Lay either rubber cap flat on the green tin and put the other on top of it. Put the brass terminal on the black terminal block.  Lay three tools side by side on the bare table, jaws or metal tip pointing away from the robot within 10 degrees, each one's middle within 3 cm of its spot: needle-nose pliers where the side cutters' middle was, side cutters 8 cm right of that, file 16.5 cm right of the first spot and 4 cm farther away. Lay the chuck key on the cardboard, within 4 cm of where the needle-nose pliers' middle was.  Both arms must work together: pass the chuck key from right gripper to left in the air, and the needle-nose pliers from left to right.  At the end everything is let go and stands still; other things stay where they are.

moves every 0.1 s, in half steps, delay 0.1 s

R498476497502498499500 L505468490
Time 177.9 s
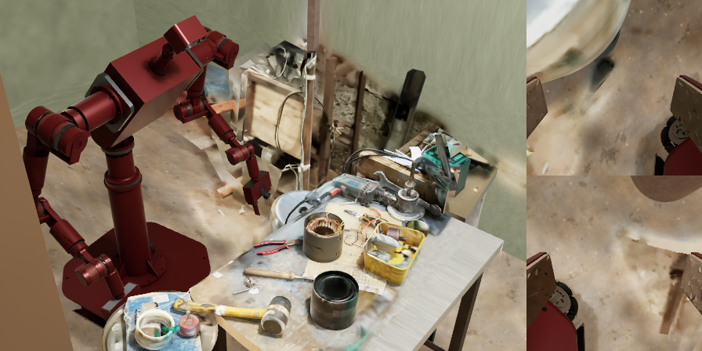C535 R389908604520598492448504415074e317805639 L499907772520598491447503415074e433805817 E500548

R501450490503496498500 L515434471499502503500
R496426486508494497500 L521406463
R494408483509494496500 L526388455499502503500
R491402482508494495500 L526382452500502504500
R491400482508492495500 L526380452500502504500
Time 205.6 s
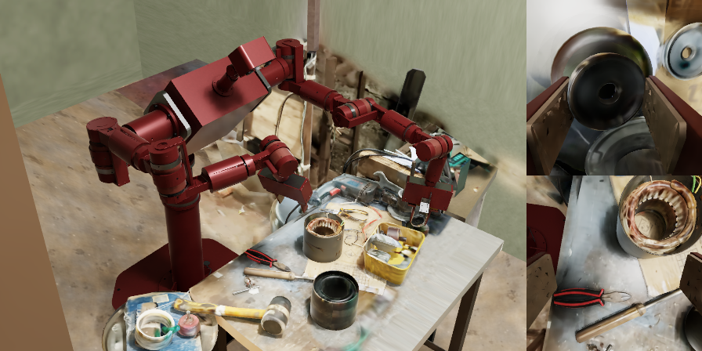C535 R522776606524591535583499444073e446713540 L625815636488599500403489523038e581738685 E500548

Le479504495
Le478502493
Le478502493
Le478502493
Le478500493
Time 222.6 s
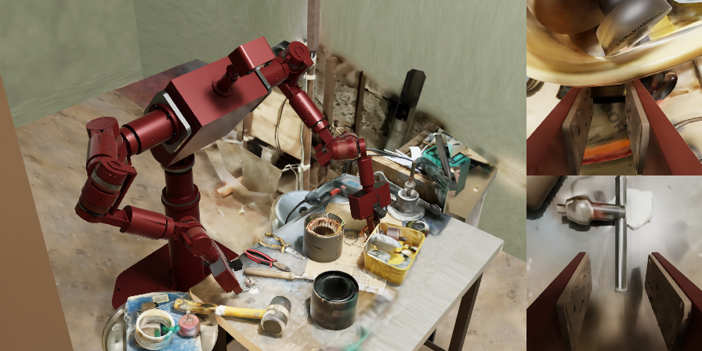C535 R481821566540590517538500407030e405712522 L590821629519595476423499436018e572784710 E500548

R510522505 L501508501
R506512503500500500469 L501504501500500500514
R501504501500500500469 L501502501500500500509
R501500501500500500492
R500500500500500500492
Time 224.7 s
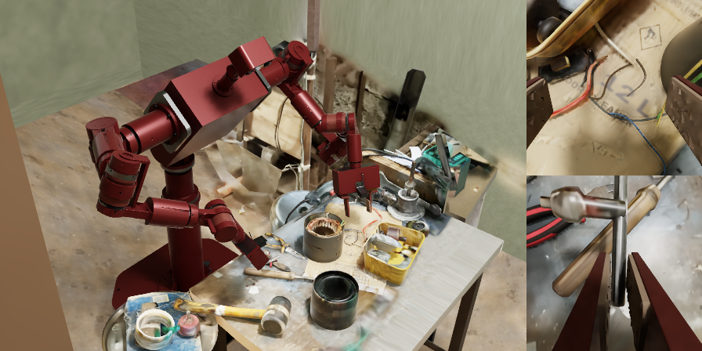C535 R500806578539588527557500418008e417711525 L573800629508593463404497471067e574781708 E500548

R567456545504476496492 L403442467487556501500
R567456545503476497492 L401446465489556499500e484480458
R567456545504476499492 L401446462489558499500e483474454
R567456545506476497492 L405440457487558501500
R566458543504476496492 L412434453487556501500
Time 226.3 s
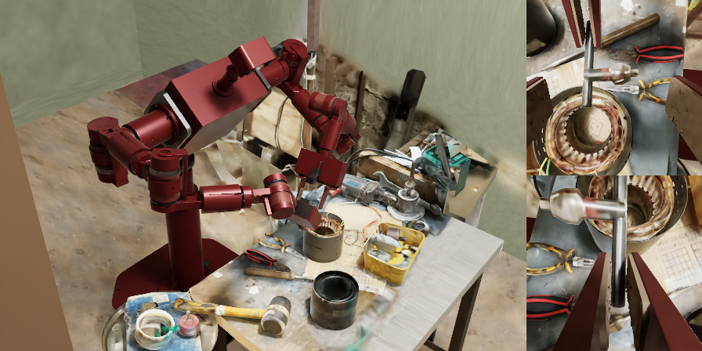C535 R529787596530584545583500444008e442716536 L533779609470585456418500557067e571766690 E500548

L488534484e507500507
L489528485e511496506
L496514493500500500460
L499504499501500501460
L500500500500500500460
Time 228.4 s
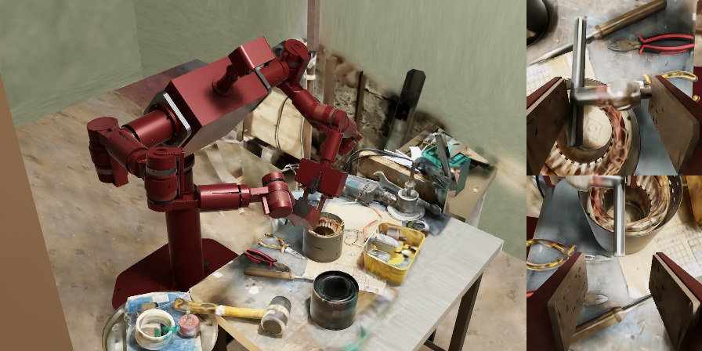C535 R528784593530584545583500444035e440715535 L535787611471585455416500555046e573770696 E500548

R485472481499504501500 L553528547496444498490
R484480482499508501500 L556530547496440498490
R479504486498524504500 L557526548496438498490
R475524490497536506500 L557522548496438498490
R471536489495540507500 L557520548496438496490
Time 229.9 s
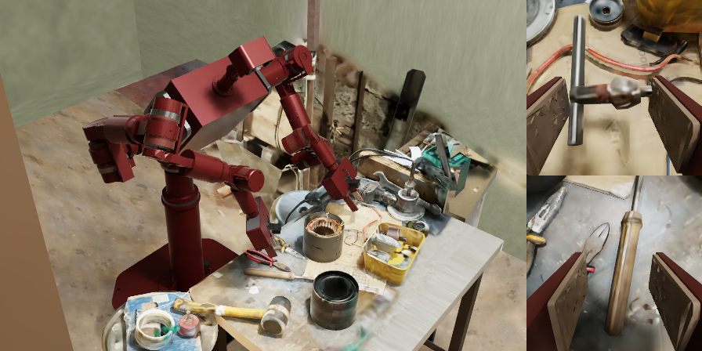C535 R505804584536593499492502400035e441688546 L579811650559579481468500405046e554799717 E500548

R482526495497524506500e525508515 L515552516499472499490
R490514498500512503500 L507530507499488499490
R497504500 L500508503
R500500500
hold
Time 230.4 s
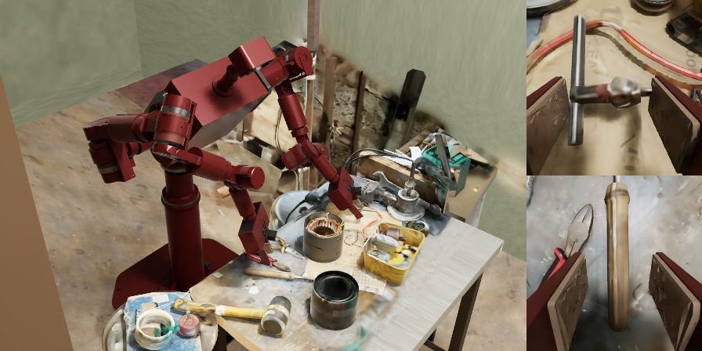C535 R503807584534594494482500402035e445689549 L581818652561578488480500402046e550801719 E500548

hold
R507524499501500510500 L499508499
R514550498502498520500 L499516499
R513558499503498524500 L500518500501498501490
R511556498504500523500 L501518501
R508542500504502513500 L500512500
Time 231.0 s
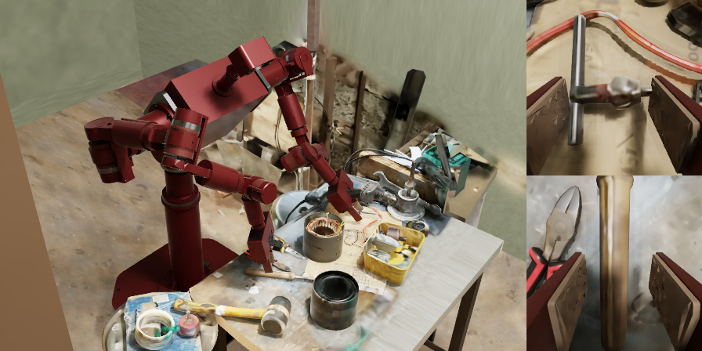C535 R505817582521598496484499401035e450698549 L580821651561578488480500402046e549802719 E500548

R504528502 L500510500
R504524502 L500508500
R504524502 L500508500
R501514501500500500464 L500506500500500500514
R500504500500500500464 L501502501500500500514
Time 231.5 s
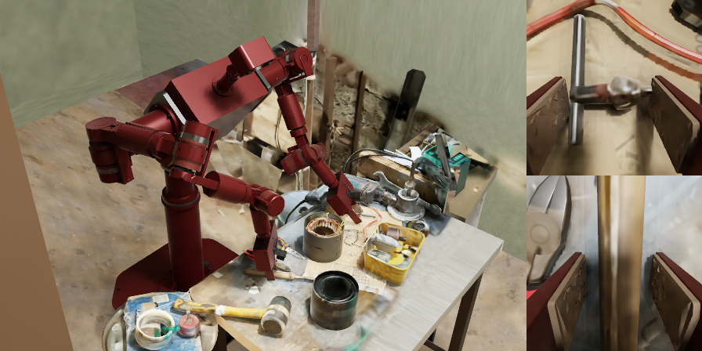C535 R506824583517599497484499401030e453706549 L580823651561578488480500402048e549802720 E500548

R500500500500500500476 L501500501500500500509
R500500500500500500476
R500500500500500500476
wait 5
R501484499500506500490 L496474498500502500500
R500470500500514500490 L493450498501506501500
R486466505500524500490 L506458492507530505500
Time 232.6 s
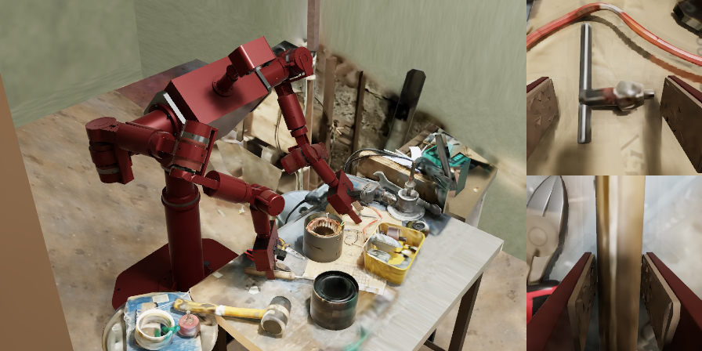C535 R507822582517599496480499402024e453704549 L580820652561578488479501402061e551802720 E500548

R473466511500530500490 L516476485511552506500
R454478512499532499490 L530484486514558506500
R437490511499534499490 L536486483514560506500
R445492499499532501490 L538486482514560506500
R458492486499530501490 L538488482515560508500e554472518
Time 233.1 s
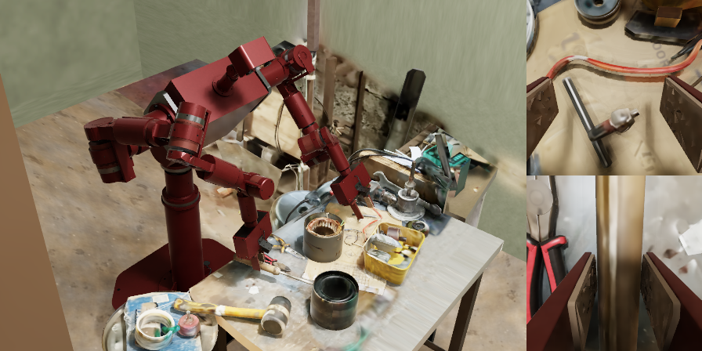C535 R495817585515599491451500413024e452695552 L585815647545584471434509425061e564796724 E500548

R479506486500518500490e492504488 L539486484514558509500e550468511
R498520489500506500490e501524486 L536486483514558509500
R503516494 L538486482514560506500
R500504500 L538484482514558506500
L539484484514558509500
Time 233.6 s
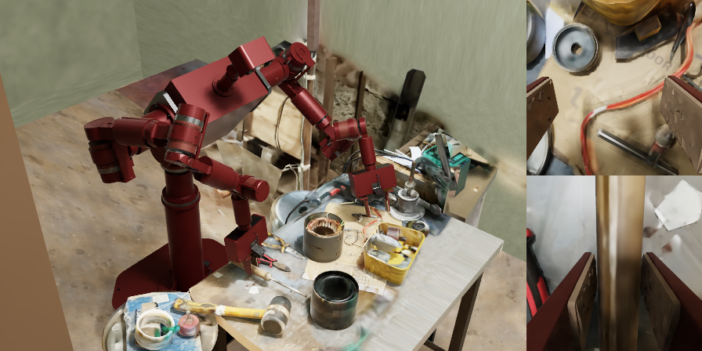C535 R492819583513599489442499419024e451695551 L595812643519592465403511476061e579786726 E500548

L538484482514558509500
L538484482514558506500
L538484482514558506500
L531486483512548508500
L522486486510538508500
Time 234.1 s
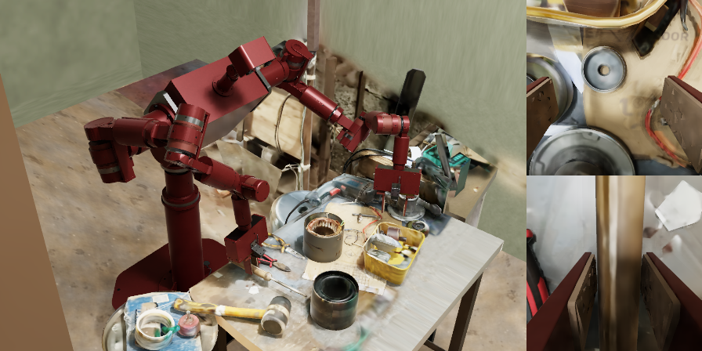C535 R492819583513599489441499419024e451696551 L606809639494596474405503531060e589770720 E500548

L512492492505520503500
L503496497
hold
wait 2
R500508500 L494524497494510503500
R500518500 L490550495488520505500
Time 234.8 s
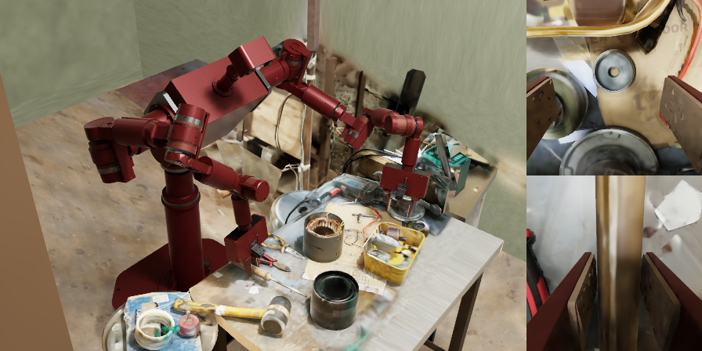C535 R491819583513599489441499419024e451696551 L607809637488597477412500547060e590764715 E500548

R500520500 L489558497490522507500
R500518500 L492556497493520507500
R500512500 L494540497496510504500
R500510500 L494526497
R500508500 L495522494
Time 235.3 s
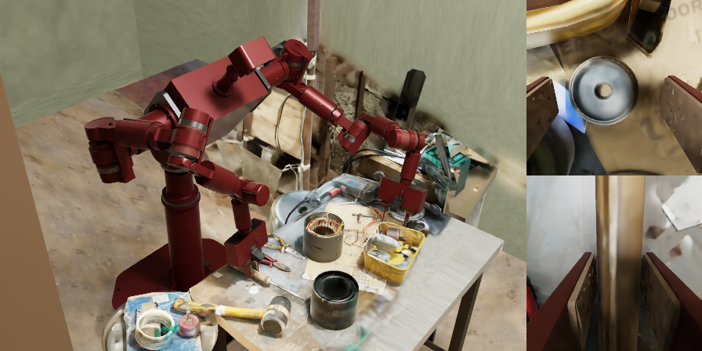C535 R491823583513599489441499419024e453699551 L605821636481595474419500558060e588769717 E500548

R500508500 L496524496
R501506501500500500514e498512491 L497514497500500500460
R501502501500500500514e498510491 L500504500500500500460
R499500501500500500507 L500500500500500500460
L500500500500500500461
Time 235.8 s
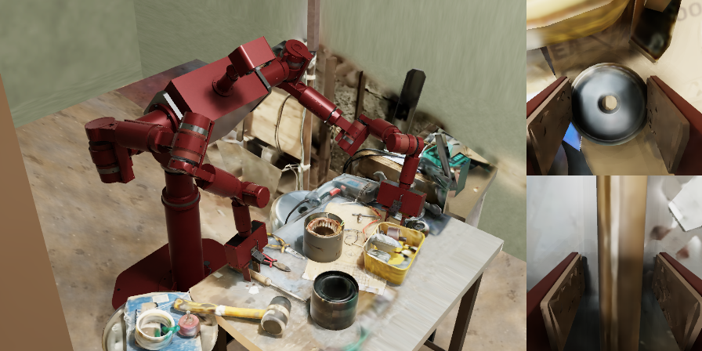C535 R492824583513599489441499419039e453700550 L605824635481594473418500558040e588771717 E500548

L500500500500500500461
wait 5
R499476501 L511470501500486500490
R497450503 L521442500500472500490
R496426504 L561438499499460499490
R494414505 L599446500499452499490
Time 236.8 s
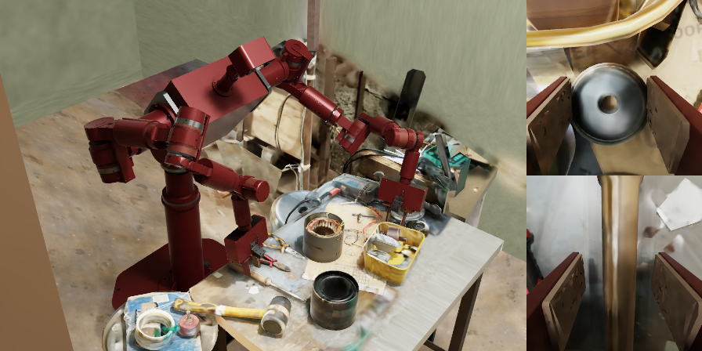C535 R491817583513598489441499419038e450696550 L607817635484594471411499546040e589769717 E500548

R497422503501502499536 L592470501499462499490
R496434501501502499536 L569494499500474500490
R497464500499500499511 L535502500500486500490
R500490500 L507498499
hold
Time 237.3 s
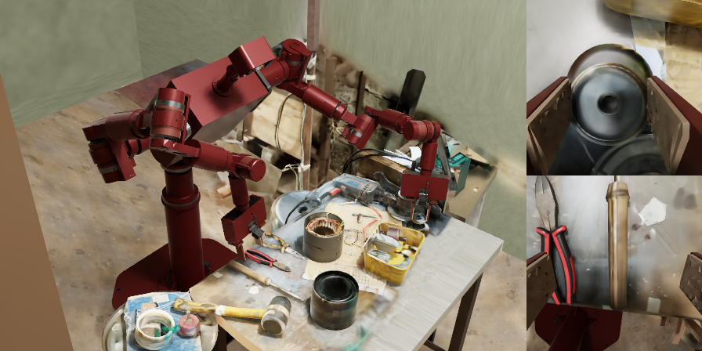C535 R490802584514598489441500419074e443685550 L625812635493595468402500521040e592763716 E500548

hold
hold
L499514499
L496528498
L496526498
L499520499
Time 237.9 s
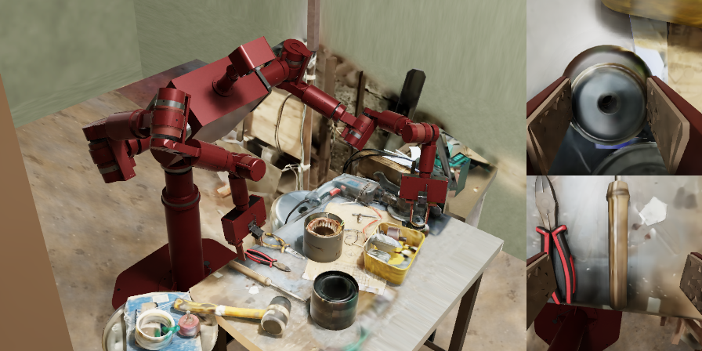C535 R490802584514598489441500419074e443685550 L625815635493594467402500521040e591764716 E500548

L499510499501500501514
L499502499501500501512
L499498499500502500507
hold
hold
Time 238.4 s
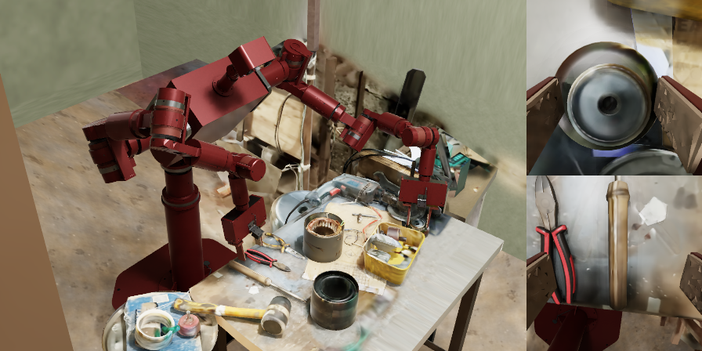C535 R490802584514598489441500419074e443685550 L624818635493594468402499521053e591764715 E500548

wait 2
L501476504
L502452509
L505428514
L505414517
L505422514500498500522
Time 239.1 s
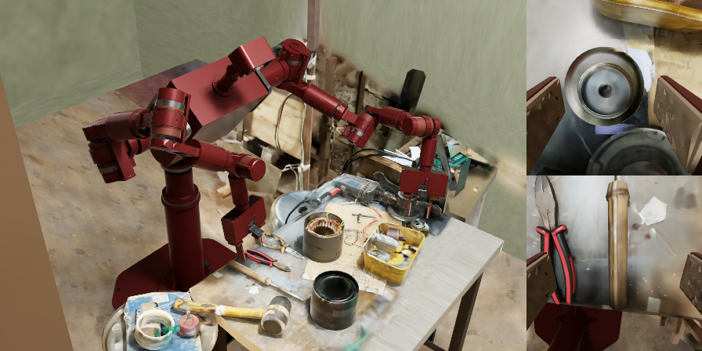C535 R490802584514598489441500419074e443685550 L624807637492595469403500522053e593761716 E500548

L505436512500500500522
L503464506500500500505
L501490501
hold
hold
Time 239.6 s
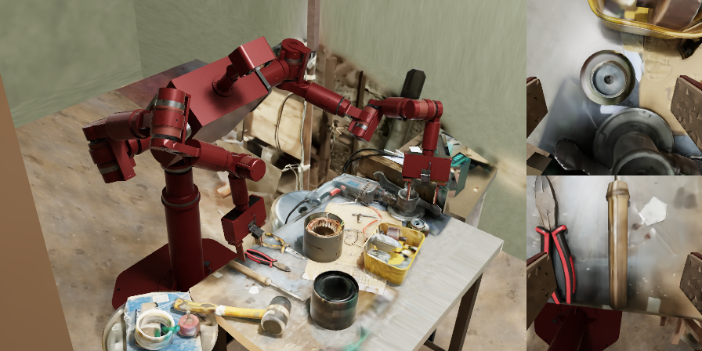C535 R490802584514598489441500419074e443685550 L625796638493595469402500522074e595756716 E500548

hold
hold
hold
hold
hold
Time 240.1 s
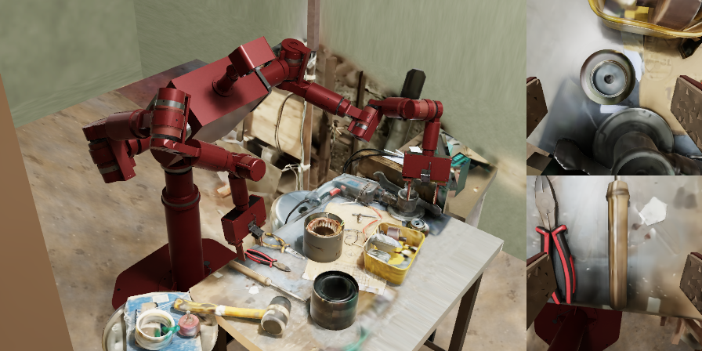C535 R490802584514598489441500419074e443685550 L625796638493595469402500522074e595756716 E500548

hold
hold
hold
hold
hold
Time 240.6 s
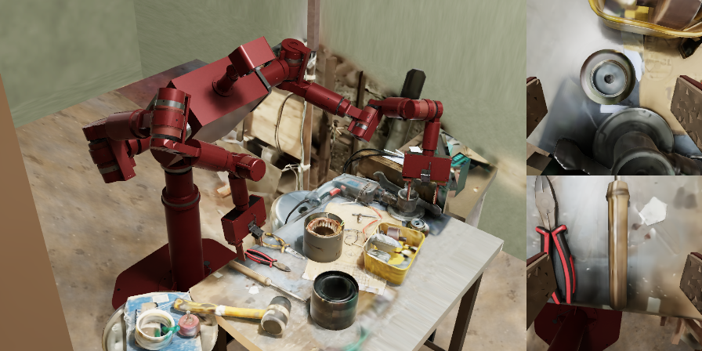C535 R490802584514598489441500419074e443685550 L625796638493595469402500522074e595756716 E500548

done
